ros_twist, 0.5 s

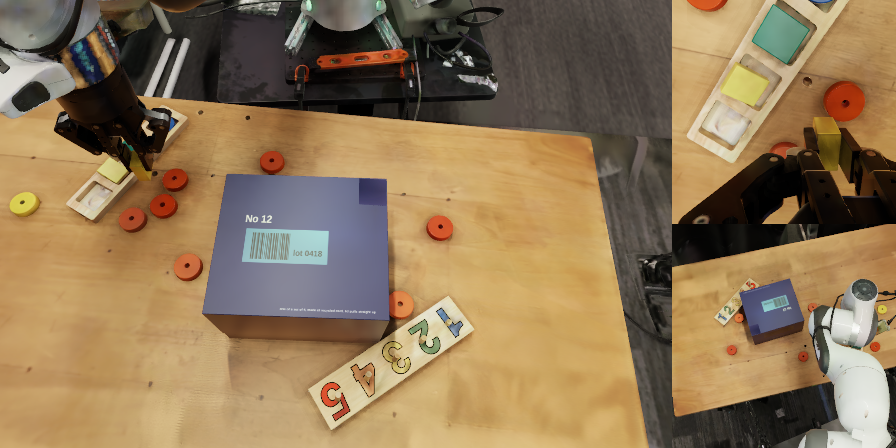R 507 -290 73, 1 -3 -100, -5 100 -3, 16. Camera 847 -32 556, -45 1 -89, 2 100 1

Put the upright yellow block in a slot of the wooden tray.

twist: {linear: {x: 0.017, y: -0.094, z: -0.004}, angular: {x: -0.01, y: -0.01, z: -0.66}}
gripper: {position: 0.000}
